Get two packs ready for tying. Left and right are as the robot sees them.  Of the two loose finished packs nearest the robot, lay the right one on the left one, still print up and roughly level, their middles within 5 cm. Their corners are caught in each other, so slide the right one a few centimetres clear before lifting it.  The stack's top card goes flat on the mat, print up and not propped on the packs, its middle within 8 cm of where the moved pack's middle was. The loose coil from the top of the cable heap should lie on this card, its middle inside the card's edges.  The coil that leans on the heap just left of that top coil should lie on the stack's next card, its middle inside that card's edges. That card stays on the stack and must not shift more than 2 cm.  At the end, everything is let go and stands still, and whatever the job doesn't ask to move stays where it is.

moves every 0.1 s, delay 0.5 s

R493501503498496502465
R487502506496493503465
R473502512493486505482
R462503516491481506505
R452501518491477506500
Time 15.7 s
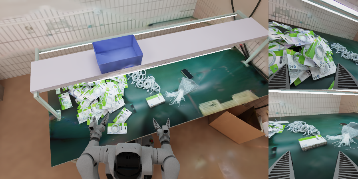C558 R567810372504538592600497497119e540765212 L439805380503537593594469510119e448764215

R446500519491475505500
R448500517492476503500
R454499515494479501500e551531583
R460500511495482499500e549513567
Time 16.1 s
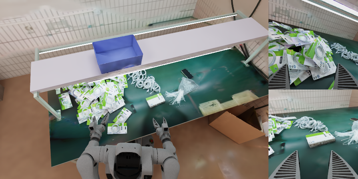C558 R560813374489546588599503511082e547776220 L439805380503537593594469510119e448764215

R468502509496485498500
R464505508495485496500
R456507508493483495500e556480578
R456508509493483492500e547474588
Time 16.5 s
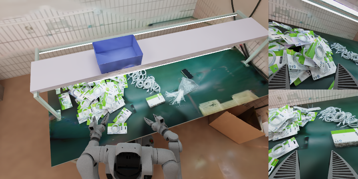C558 R539815379458555572590515541083e568798248 L439805380503537593594469510119e448764215

R459505513495485491500e531472592
R466501517497489489500
R465497516498491488500
R466496515499494486500e492467583
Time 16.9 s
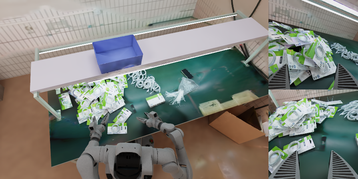C558 R520816381443560556578520559083e587799272 L439805380503537593594469510119e448764215

R468494515500497485500e489459579
R478492518502501486500
R481488518503502488500
R483490512502503488500e502414563
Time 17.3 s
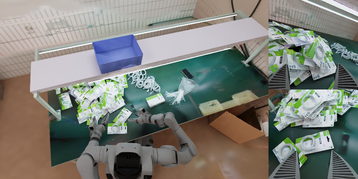C558 R501822379440573534566520572083e597790304 L439805380503537593594469510119e448764215

R488487516504505488500e493402562
R488485517505506486500e474391560
R486486515505507484500e451390554
R487485516505505487500e448411538
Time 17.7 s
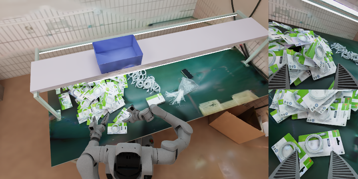C558 R489826378455585526565512575083e594776331 L439805380503537593594469510119e448764215

R486484516506503491500
R491492506503501496500
R496498502e491488502
Re499493500
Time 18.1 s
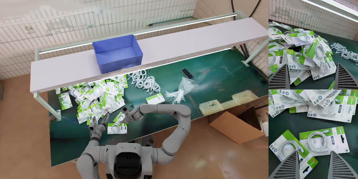C558 R484829376472593525570502571083e590747351 L439805380503537593594469510119e448764215

hold
hold
hold
hold
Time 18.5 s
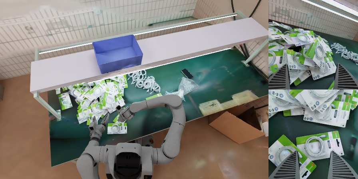C558 R481825380483594530572491569083e576727361 L439805380503537593594469510119e448764215

R499509502
R497517505
R494528508e489502502
R492535509e485502503
R492527511
R493521509501498500500
